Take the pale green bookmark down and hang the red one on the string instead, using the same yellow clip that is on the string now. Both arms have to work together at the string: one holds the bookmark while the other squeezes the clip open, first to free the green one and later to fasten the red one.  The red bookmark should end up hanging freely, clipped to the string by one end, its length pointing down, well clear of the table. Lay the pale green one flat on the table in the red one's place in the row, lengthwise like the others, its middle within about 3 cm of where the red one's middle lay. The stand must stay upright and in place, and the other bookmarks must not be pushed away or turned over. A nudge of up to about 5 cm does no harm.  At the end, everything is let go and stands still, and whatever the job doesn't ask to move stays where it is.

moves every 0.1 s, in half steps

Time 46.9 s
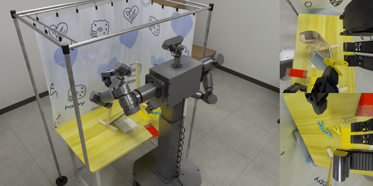C534 R538826671524579556597480487073e636782646 L450760663531594488411534530027e445743582

R499484523510490498494e486500504
R498484521508492496500
R499484523508492496500
R501484524508492496500
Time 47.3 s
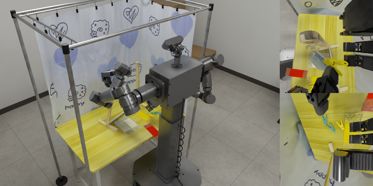C534 R538823676522575563597479492066e634783648 L450760663531594488411534530027e445743582

R499486523508492496500
R498484521508490496500
R496482520508490496500e481500507
R496482520510490498500e480498502
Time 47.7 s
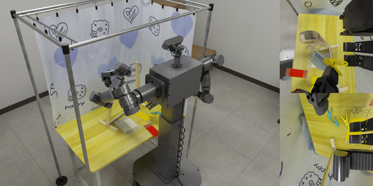C534 R537819681518570569597477498066e631783653 L450760663532594488411534530027e445743582

R497482519508492496500
R498482521509490495500
R497488516507494498500
R495484512508492499495
